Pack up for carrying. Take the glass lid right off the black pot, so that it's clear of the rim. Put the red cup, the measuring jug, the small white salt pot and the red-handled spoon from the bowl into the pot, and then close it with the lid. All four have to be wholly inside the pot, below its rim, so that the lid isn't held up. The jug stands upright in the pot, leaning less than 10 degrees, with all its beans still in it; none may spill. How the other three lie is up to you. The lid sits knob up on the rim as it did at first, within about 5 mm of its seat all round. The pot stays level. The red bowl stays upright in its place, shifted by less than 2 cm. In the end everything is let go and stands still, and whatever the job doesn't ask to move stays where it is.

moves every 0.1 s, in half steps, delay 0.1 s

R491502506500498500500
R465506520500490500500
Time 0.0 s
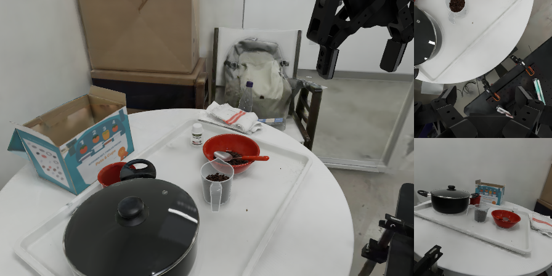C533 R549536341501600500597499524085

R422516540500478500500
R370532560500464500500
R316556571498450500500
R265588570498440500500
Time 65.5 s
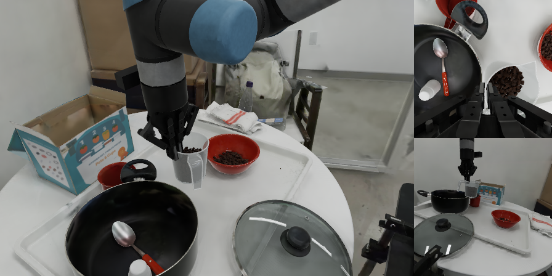C533 R481587359505600507560491579004

R429504373500442500496
R454504415500462498496
R475504452500480498496
R487504474500490498496
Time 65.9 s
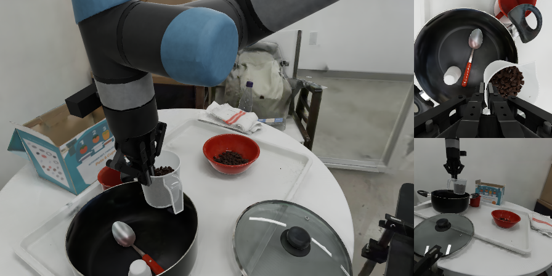C533 R474587347504600508544491589004

R494504487
R497504492
R497504494
R500504498
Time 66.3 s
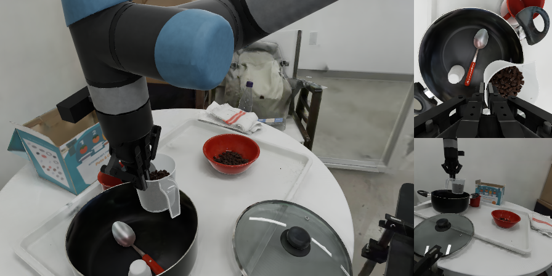C533 R473588346504600508543491590004

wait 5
R502504500
R502510500
R502522500
R502532500
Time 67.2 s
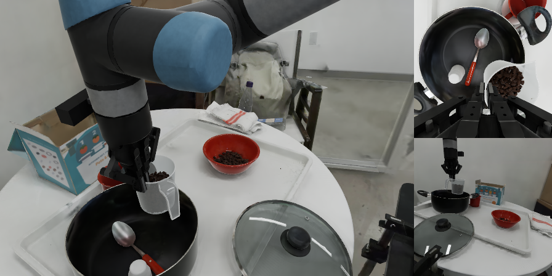C533 R473588346505600508543491590004

R502542500
R502546500
R502550500
R502546500
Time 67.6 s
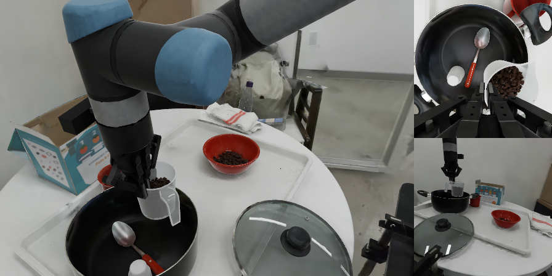C533 R473593346505600508543491590004

R502546500
R502546500
R500548500
R500550500
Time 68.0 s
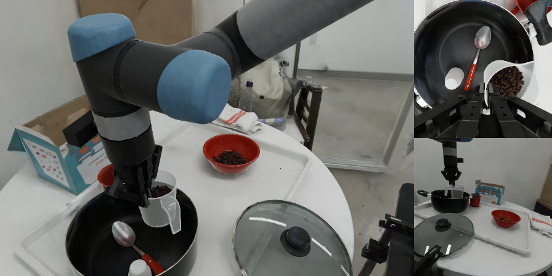C533 R473599346505600508543491590004

R500552500
R502546500
R502546500
R502546500
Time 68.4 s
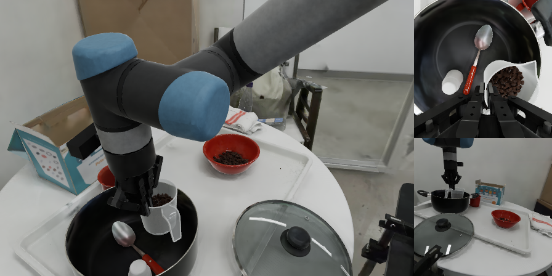C533 R473604346505600508543491590004

R502548500
R502550500
R502552500
R502546500
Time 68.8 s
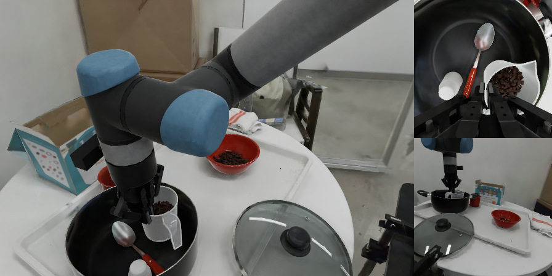C533 R473610346505600508543491590004

R502542500
R502540500
R502532500
R502524500
